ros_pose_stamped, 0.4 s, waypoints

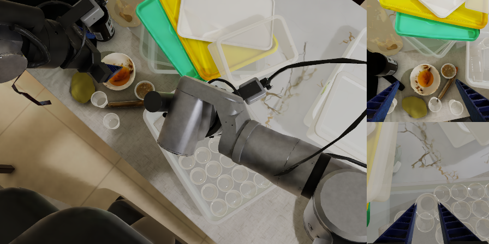R 416 -16 97, 49 -25 -83, -44 -90 0, 40. L 345 312 178, 55 -16 -82, -27 -96 1, 103. Camera 186 -15 821, 19 13 -97, 57 -82 0
right_pose: {position: {x: 0.4157, y: -0.0162, z: 0.0967}, orientation: {x: 0.932, y: -0.219, z: 0.280, w: 0.066}}
right_gripper: {position: 0.0399}
left_pose: {position: {x: 0.3455, y: 0.3122, z: 0.1783}, orientation: {x: 0.945, y: -0.128, z: 0.297, w: 0.045}}
left_gripper: {position: 0.1034}

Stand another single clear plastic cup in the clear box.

right_pose: {position: {x: 0.4226, y: -0.0049, z: 0.0846}, orientation: {x: 0.935, y: -0.213, z: 0.277, w: 0.065}}
right_gripper: {position: 0.0376}
